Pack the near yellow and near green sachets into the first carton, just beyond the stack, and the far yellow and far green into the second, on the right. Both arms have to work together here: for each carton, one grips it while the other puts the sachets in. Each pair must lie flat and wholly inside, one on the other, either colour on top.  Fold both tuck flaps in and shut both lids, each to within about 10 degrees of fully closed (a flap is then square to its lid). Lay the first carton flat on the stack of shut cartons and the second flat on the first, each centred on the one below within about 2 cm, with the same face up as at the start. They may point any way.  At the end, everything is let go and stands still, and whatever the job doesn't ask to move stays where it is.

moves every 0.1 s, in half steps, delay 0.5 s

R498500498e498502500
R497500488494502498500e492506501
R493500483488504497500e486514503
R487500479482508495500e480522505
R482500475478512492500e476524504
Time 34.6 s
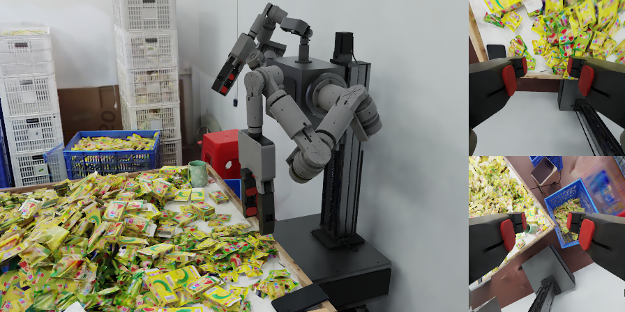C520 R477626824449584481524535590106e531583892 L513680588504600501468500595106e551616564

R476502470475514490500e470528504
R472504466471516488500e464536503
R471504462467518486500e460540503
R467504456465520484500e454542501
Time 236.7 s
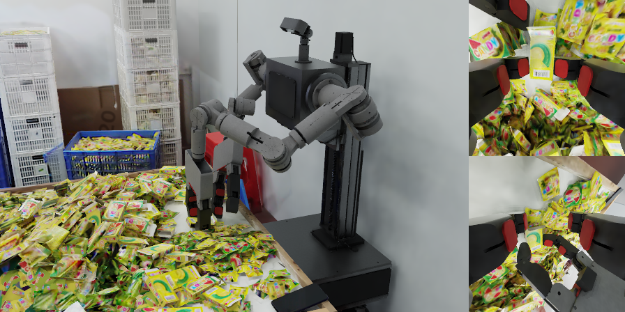C520 R485707657495577436546445430106e488660783 L460715648496598517533518407028e525625602

R551514486499498486500e509502493
R523510490500500494500
R554522476499500486500e513504493
R541512487499498490500e502500498
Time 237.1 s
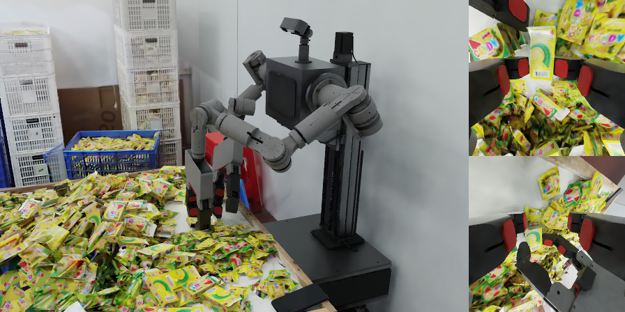C520 R485707657494577436546445430106e488660783 L460715648496598517533518407028e525625602

R517510491
R550522471499496488500e513504493
R562514468497494490500e511502493
R567522465497496486500e513504489
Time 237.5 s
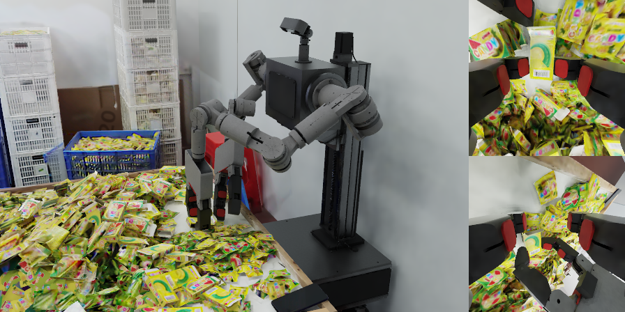C520 R487708656496577436544444430106e489660782 L460715648496598517533518407028e525625602

R547512483499498490500e508504495
R568524467497496484500e515504489
R549512483499496490500e510504495
R521510485
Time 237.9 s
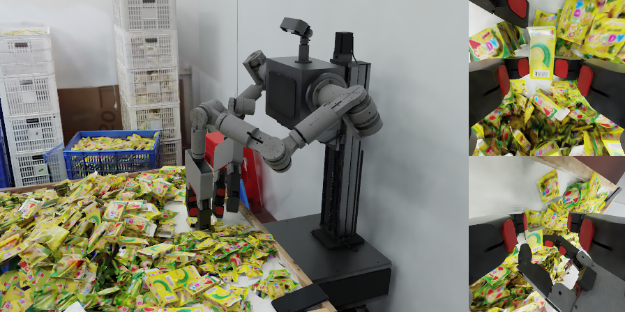C520 R486707657495577436544444430106e488660783 L460715648496598517533518407028e525625602

R552520474499498488500e513504489
R560522480501496490500e511502493
R564522466499496486500e513502489
R565508462495496488500e513502489
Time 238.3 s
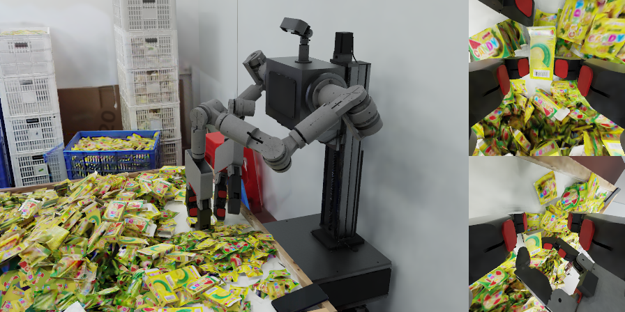C520 R487707656496576436544443430106e488660783 L460715648496598517533518407028e525625602

R575522461497496482500e515504487
R549510483499496490500e509502493
R565524464497500482500e515504487
R567508463495496486500e515502489
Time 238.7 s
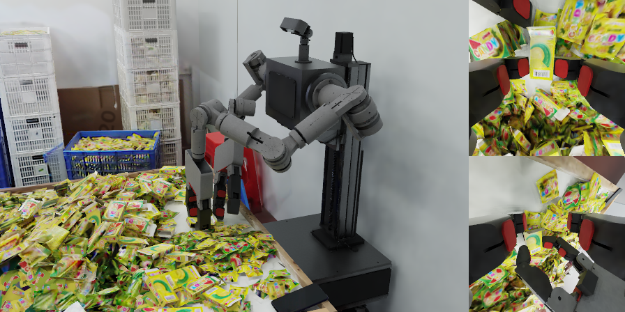C520 R485707658495577436545445430106e488660783 L460715648496598517533518407028e525625602

R569524459497498482500e517504485
R523498486
R549524481501500486500e513504493
R539512489501498490500e504502498
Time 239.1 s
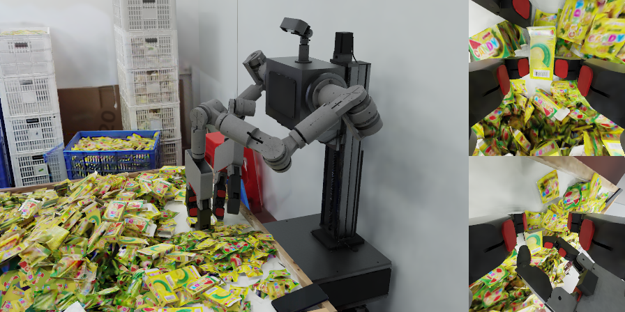C520 R485707658495577436546445430106e488660783 L460715648496598517533518407028e525625602

R515510491
R546522475499498490500e513504493
R533512486498498494500e504502498
R552522472499498488500e513504493
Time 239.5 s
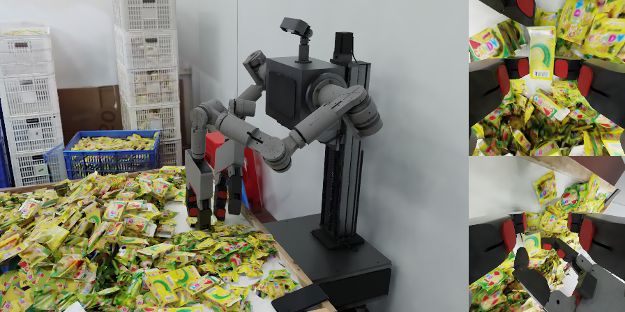C520 R487708656497577436544443430106e489660782 L460715648496598517533518407028e525625602

R554508468497494490500e513502491
R556522466497496488500e515504489
R559510464495496490500e513504491
R567522461497496486500e517504489
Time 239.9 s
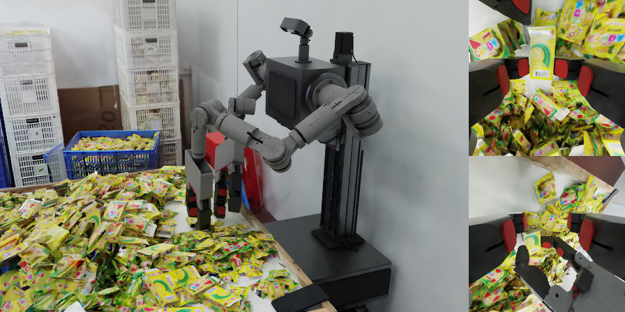C520 R487707657496577436544444430106e488660783 L460715648496598517533518407028e525625602

R547514481499496490500e510504495
R571524463497496484500e517504489
R549512481499498490500e510504495
R573524463497498482500e517504489
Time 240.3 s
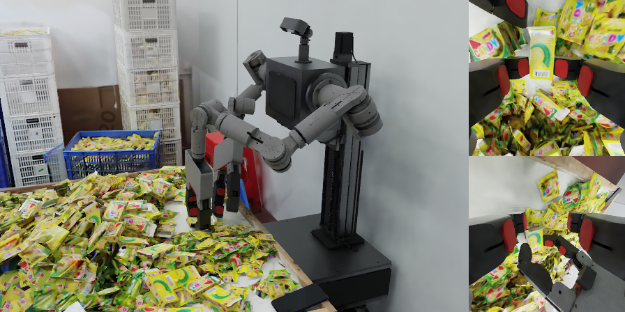C520 R485707657495577436544444430106e487660783 L460715648496598517533518407028e525625602

R551512482499498488500e510504495
R575522463497498482500e517504489
R551512484499498488500e508504497
R575522465497498482500e517504489
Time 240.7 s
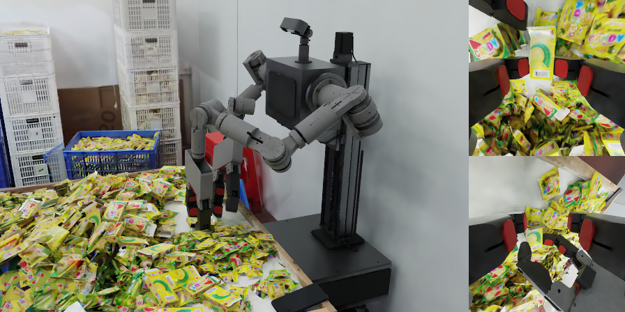C520 R485707657495577436545445430106e487660783 L460715648496598517533518407028e525625602

R551510484499498490500e510504495
R577520465497498480500e517506489
R551510484499498488500e510504497
R577522465497498480500e517506489
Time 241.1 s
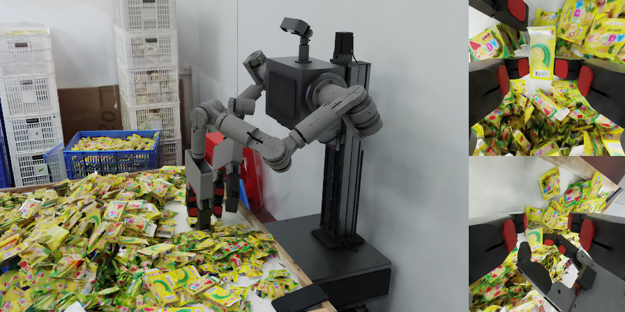C520 R485707657495577436545445430106e487660783 L460715648496598517533518407028e525625602

R551510484499498488500e510504497
R570522467497500480500e517506491
R571506463495496486500e515504491
R575522461497500480500e519506489
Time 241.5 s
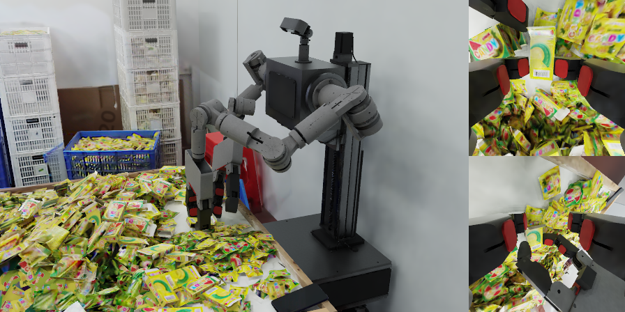C520 R485707657494577436546445430106e487660783 L460715648496598517533518407028e525625602

R551512482497498488500e510504497
R575522463495500480500e517506489
R551512484499498488500e511504493
R577522463497500480500e517506489
